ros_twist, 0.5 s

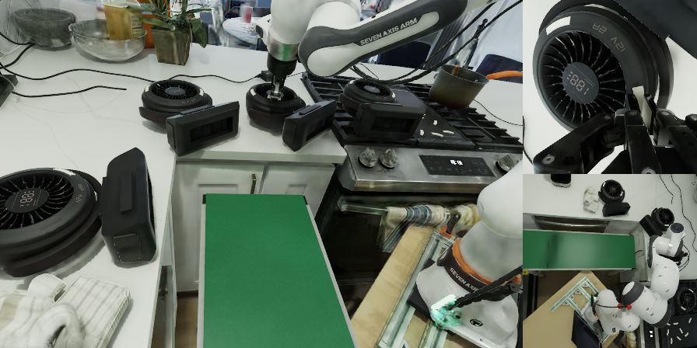R 624 -2 145, 25 -36 -90, -52 73 -44, 11. Camera 180 637 486, 44 -64 -63, -74 -66 15

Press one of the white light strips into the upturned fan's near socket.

twist: {linear: {x: 0.003, y: -0.006, z: -0.013}, angular: {x: 0.00, y: 0.00, z: 0.00}}
gripper: {position: 0.000}
